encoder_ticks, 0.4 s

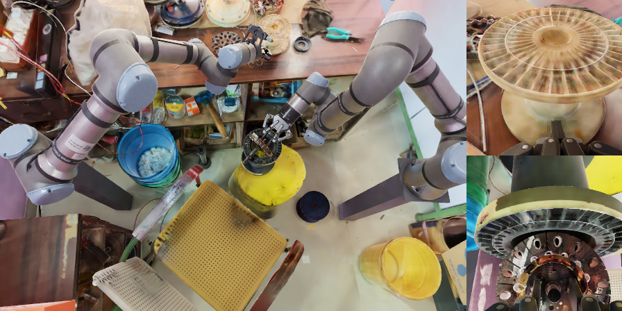R joints -24 -147 -114 19 143 124, 162 -108 -85, -61 59 -53, -69 -72 0, 32. L joints -141 -150 -73 3 101 -10, 528 -89 27, 64 -46 -61, -58 -81 1, 1. Camera -317 20 1063, 33 0 -94, 4 -100 1
1778,381,750,2270,3673,3463,32,448,344,1222,2088,3203,1940,1

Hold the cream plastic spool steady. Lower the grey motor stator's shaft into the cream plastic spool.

1778,381,750,2271,3672,3463,0,449,343,1223,2087,3204,1938,0
